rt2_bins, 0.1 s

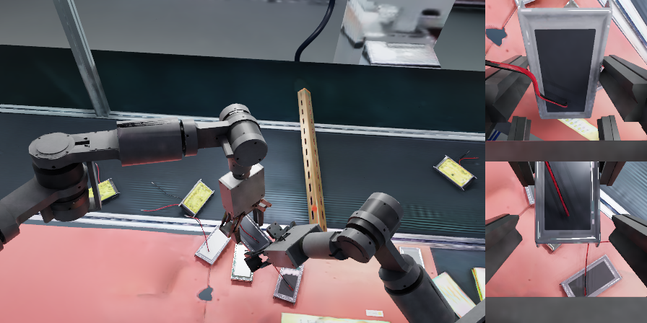R 414 -53 175, 40 39 -83, 70 -72 0, 72. L 455 -16 173, -7 -9 -99, 70 -72 1, 58. Camera -18 -23 998, 64 3 -77, 7 -100 2

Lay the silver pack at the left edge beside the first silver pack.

0 128 128 128 128 128 128 0 127 127 131 128 128 128 100
